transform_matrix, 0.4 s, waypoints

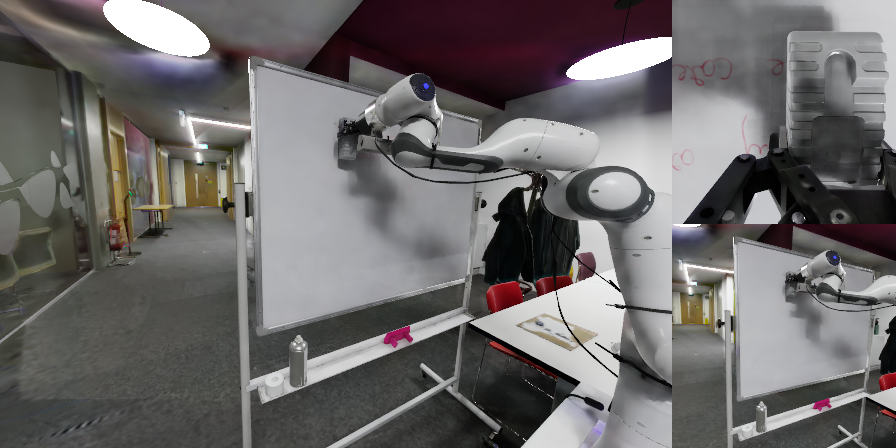R 711 341 826, 99 -2 -16, 2 100 1, 56. Camera -37 808 639, 86 -50 -14, -50 -87 4
matrix: -0.155 0.017 0.988 0.711 0.013 1.000 -0.015 0.341 -0.988 0.010 -0.155 0.826; gripper: 0.056

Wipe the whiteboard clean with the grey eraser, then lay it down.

matrix: -0.152 0.017 0.988 0.712 0.004 1.000 -0.016 0.340 -0.988 0.002 -0.152 0.826; gripper: 0.016
